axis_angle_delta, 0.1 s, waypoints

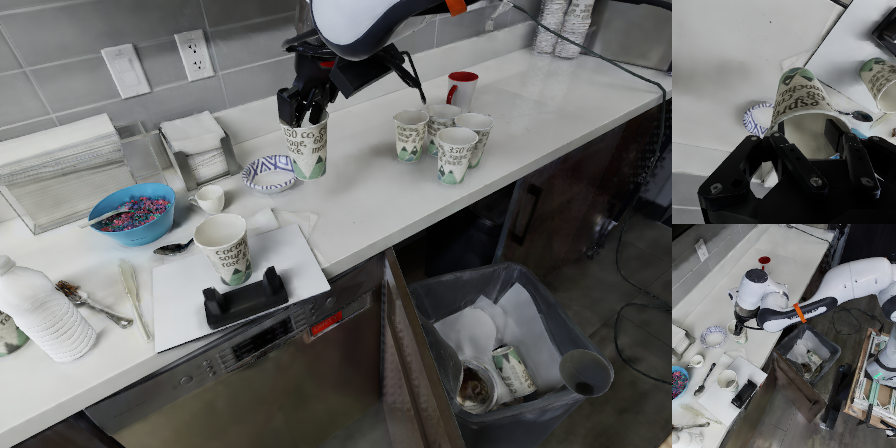R 717 265 230, 36 13 -93, -34 94 0, 53. Camera 160 519 517, 67 -36 -65, -52 -85 -7

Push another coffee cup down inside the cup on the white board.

position: -1.6 8.9 0.2; rotation: -0.02 0.07 1.00 6.7; gripper: 5.3
